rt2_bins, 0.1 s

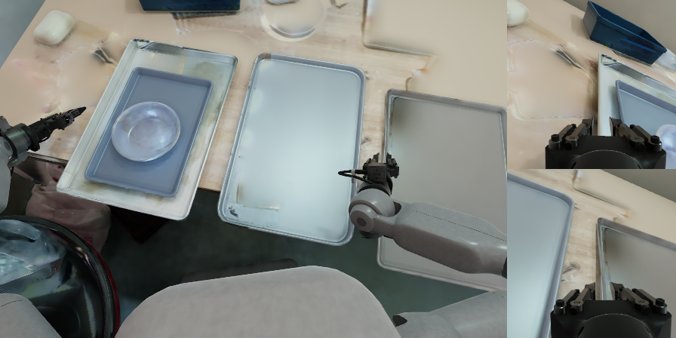R 464 -480 60, 67 -49 -56, -31 -87 39, 25. L 742 427 69, 73 -53 -44, -31 -82 47, 26. Camera 101 -40 926, 39 -5 -92, -13 -99 0

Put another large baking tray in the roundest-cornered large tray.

0 128 128 128 128 128 128 183 128 128 128 128 128 128 183
